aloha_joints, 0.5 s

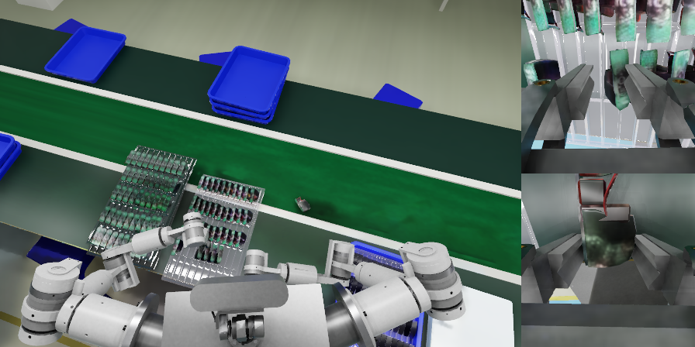R joints 128 -109 -145 -77 24 104 106, 100 -11 29, 0 0 -100, -40 -92 0, 46. L joints 56 88 -34 -94 -29 108 -62, 320 223 68, 3 12 -99, -29 -95 -12, 31. Camera -84 -30 1399, 49 -2 -87, -5 -100 0
[0.972, 1.539, -0.598, -1.638, -0.505, 1.891, -1.090, 0.42, 2.240, -1.905, -2.538, -1.341, 0.424, 1.812, 1.850, 0.62]

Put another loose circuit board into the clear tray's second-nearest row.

[0.956, 1.550, -0.608, -1.663, -0.518, 1.934, -1.103, 0.53, 2.374, -1.886, -2.651, -1.366, 0.617, 1.813, 1.380, 0.54]
